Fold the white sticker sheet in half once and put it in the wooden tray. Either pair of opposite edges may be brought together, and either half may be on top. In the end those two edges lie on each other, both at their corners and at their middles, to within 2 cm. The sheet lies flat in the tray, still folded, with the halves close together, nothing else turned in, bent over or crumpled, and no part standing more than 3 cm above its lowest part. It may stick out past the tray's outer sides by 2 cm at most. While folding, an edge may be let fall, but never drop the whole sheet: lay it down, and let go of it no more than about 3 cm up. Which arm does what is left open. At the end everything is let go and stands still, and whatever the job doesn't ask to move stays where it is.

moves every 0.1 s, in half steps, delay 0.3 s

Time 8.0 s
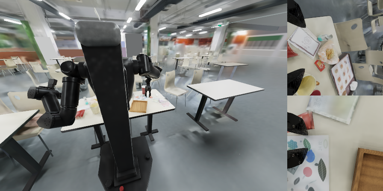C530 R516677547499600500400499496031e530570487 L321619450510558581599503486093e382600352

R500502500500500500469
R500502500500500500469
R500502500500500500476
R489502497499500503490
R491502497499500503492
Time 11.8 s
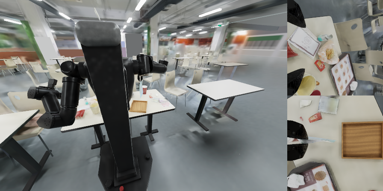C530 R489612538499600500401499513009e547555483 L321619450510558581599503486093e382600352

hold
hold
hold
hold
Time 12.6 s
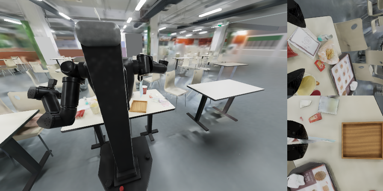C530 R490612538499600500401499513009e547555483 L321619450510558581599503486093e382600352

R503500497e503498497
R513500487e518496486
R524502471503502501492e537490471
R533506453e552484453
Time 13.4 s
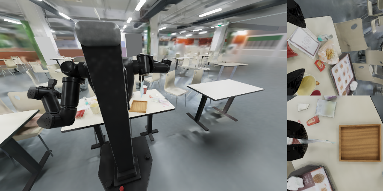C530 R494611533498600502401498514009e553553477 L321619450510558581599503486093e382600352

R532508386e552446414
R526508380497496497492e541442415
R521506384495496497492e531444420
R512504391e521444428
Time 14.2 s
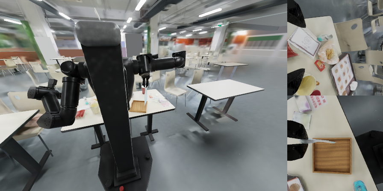C530 R506613491499600502401498513009e574532444 L321619450510558581599503486093e382600352

R500502494
hold
hold
hold
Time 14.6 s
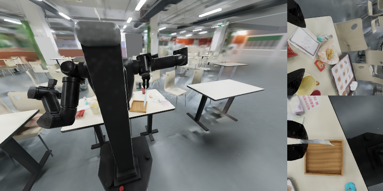C530 R507613483500600500401500512009e574527438 L321619450510558581599503486093e382600352

hold
hold
hold
hold
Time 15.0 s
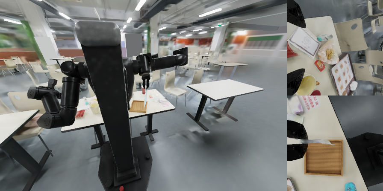C530 R507613483500600500401500512009e574527438 L321619450510558581599503486093e382600352

hold
hold
hold
R498512501
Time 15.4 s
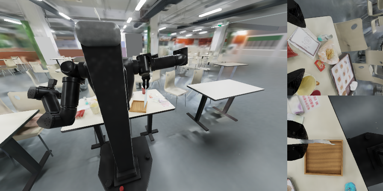C530 R507613483500600500401500512009e574527438 L321619450510558581599503486093e382600352

R494524502
R491530499
R491530499
R493526498497498499492
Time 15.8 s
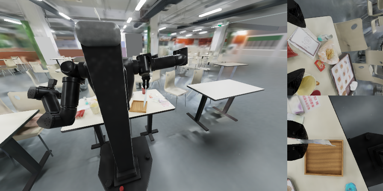C530 R507615483500600501401500512009e574528439 L321619450510558581599503486093e382600352

R487522498
R482520502
R477520501
R483514499
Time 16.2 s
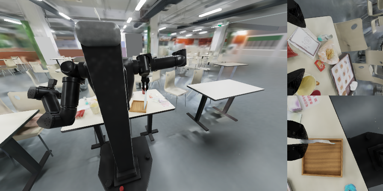C530 R505620483500600500401500511009e574530442 L321619450510558581599503486093e382600352

R480506498
R475502502
R469502502
R468500504
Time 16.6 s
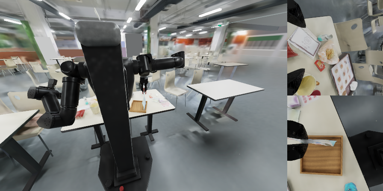C530 R501623483500600500401500511009e573535447 L321619450510558581599503486093e382600352

R468500504
R468500504
R470500504
R470500504
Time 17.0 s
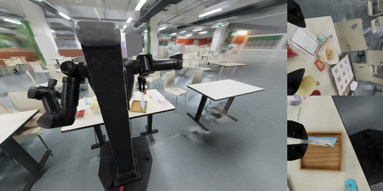C530 R496624484500600499401500511009e571540452 L321619450510558581599503486093e382600352

R470500506
R468500506
R468502506
R470502506
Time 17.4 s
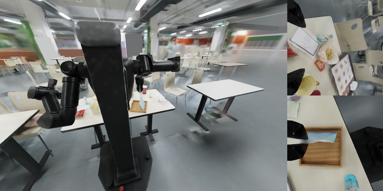C530 R491624484500600499401501511009e569545456 L321619450510558581599503486093e382600352

R470502506
R474502504
R476506504
R477512506
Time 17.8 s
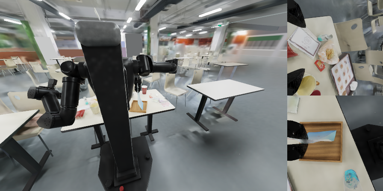C530 R484625485500600499401500511009e565551462 L321619450510558581599503486093e382600352

R474514504
R484510501
R494516500
R498524501e496498506
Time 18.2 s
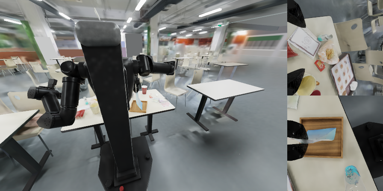C530 R479626486500600500401500511009e562555466 L321619450510558581599503486093e382600352

R495528497e494500508
R501526502
R503528501
R506530498
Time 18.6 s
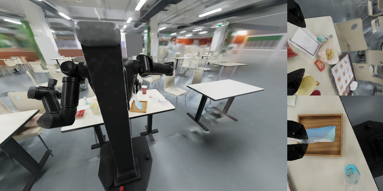C530 R477630486500600499401500511009e560557468 L321619450510558581599503486093e382600352

R508530497
R508530497
R506518498
R508518497
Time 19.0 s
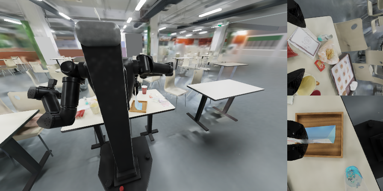C530 R477635486500600500401500511009e560558468 L321619450510558581599503486093e382600352

R510524499
R514530498
R512530498
R512528498
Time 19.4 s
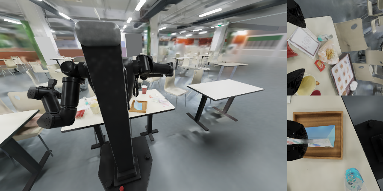C530 R478640486500600500401500511009e561559467 L321619450510558581599503486093e382600352

R512528498
R512528498
R512528498
R516526497
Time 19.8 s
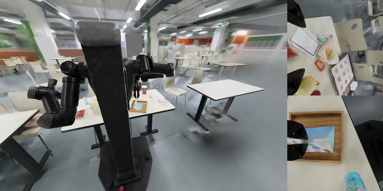C530 R480645486500600500401500511009e561560466 L321619450510558581599503486093e382600352

R518524496
R520524498
R520524498
R522524497
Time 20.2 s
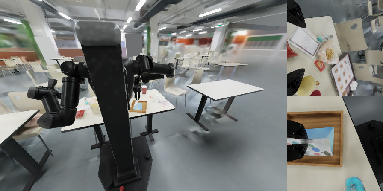C530 R483651486500600500401500511009e562560464 L321619450510558581599503486093e382600352

R522526495
R520526496
R520524496
R516516497
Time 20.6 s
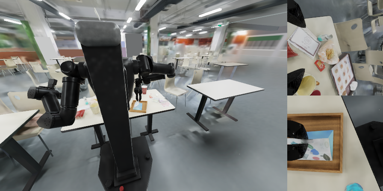C530 R487656485500600500401500511009e563559462 L321619450510558581599503486093e382600352

R514516498
R513518500
R514520498
R512518498
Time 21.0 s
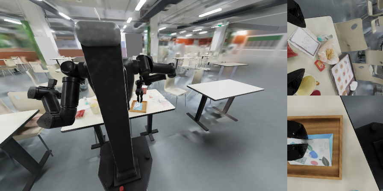C530 R490660485500600500401500511009e564559461 L321619450510558581599503486093e382600352

R512516498
R510514499
R510512499
R508512497
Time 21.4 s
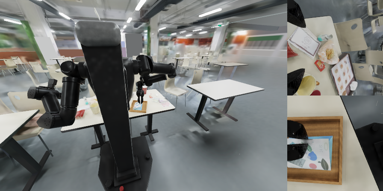C530 R492663484500600500401500511009e564559461 L321619450510558581599503486093e382600352

R508512499
R508510499
R506508500
R506508498
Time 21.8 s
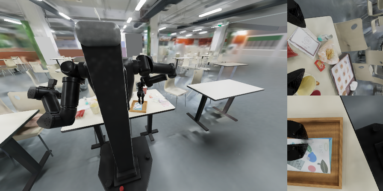C530 R493666484500600500401500511009e564560460 L321619450510558581599503486093e382600352

R506510498
R508510497
R506508500
R506508500
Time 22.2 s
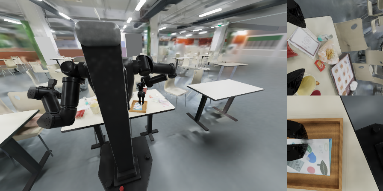C530 R494667484500600500401500511009e564560460 L321619450510558581599503486093e382600352

R506508500
R506510498
R506510498
R506506498
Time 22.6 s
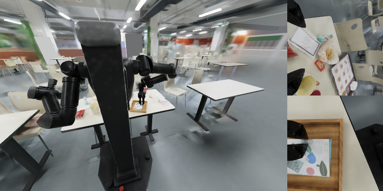C530 R495669484500600500401500511009e565560460 L321619450510558581599503486093e382600352

hold
hold
hold
hold
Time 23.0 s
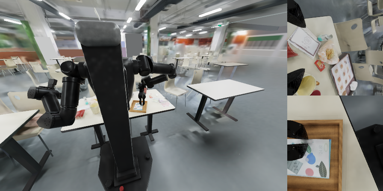C530 R496670484500600500401500511009e565560460 L321619450510558581599503486093e382600352

R500500500500500500516
R500500500500500500516
R500500500500500500514
R500500500500500500506
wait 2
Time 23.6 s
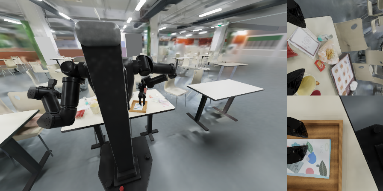C530 R496670484500600500401500511020e565560460 L321619450510558581599503486093e382600352

hold
hold
R500472500500500500513
R500444500500500500513
R485410507503500501527
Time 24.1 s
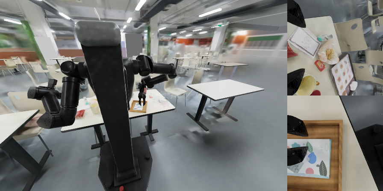C530 R496670484500600500401500511024e565559459 L321619450510558581599503486093e382600352

R472390509503500501521
R460390513503500501526
R457400516503500501516
R472442511503500501510
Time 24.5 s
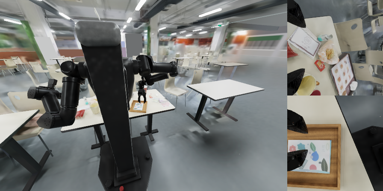C530 R495658483501600498401501511044e567555458 L321619450510558581599503486093e382600352

R486478509
R499496503
R499498503
R499498503
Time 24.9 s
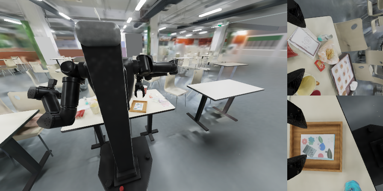C530 R490643484500600499401501511064e567552459 L321619450510558581599503486093e382600352

R498498501
hold
hold
hold
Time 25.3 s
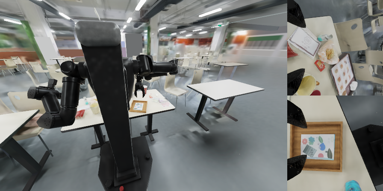C530 R490643485500600499401501512064e567552459 L321619450510558581599503486093e382600352

hold
hold
hold
hold
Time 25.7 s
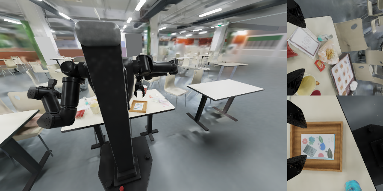C530 R489642485500600499401500512064e567552460 L321619450510558581599503486093e382600352

hold
hold
hold
hold
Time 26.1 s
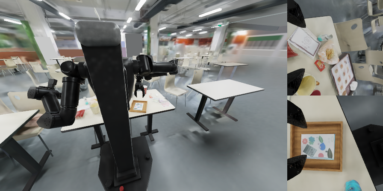C530 R489642485500600499401500512064e567552460 L321619450510558581599503486093e382600352

done
